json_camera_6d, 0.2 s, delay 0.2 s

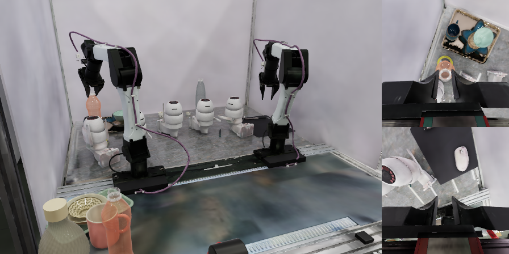R 380 -155 1408, 3 70 71, 99 5 -9, 39. L -459 -158 1305, -43 48 76, 78 -23 59, 33. Camera 584, 0 -93 -37
{"right": {"position": [0.380, -0.155, 1.408], "rotation": [0.098, -0.710, 0.697, 0.995, 0.046, -0.093], "gripper": 0.039}, "left": {"position": [-0.459, -0.158, 1.305], "rotation": [-0.459, -0.846, 0.273, 0.776, -0.231, 0.587], "gripper": 0.033}}

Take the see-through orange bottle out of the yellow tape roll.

{"right": {"position": [0.379, -0.155, 1.408], "rotation": [0.097, -0.710, 0.697, 0.995, 0.046, -0.091], "gripper": 0.040}, "left": {"position": [-0.397, -0.228, 1.325], "rotation": [-0.385, -0.866, 0.319, 0.845, -0.192, 0.500], "gripper": 0.000}}
